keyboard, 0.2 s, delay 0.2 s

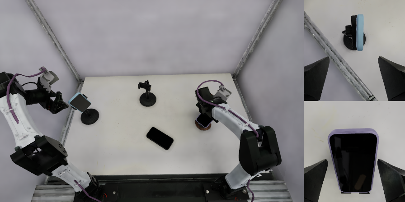R 311 786 473, 55 66 51, 66 3 -75, 91. L -441 608 437, 44 63 64, 77 10 -63, 90. Camera 904, -2 82 57, 100 2 0

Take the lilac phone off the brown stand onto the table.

R> d1 f4 s2
